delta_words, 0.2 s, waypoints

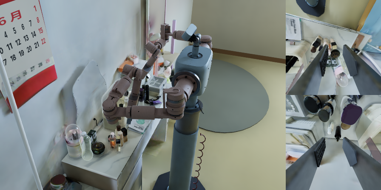R -31 1102 1824, -41 87 28, -36 12 -92, 37. L -85 1081 1294, -19 97 -14, -14 -17 -98, 31. Camera 1335, 0 56 83, 100 0 0

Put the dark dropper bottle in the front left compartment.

R left 54 down 33 away 7 tipnear 2 cw 8 tipleft 6 close 1 L right 0 close 2
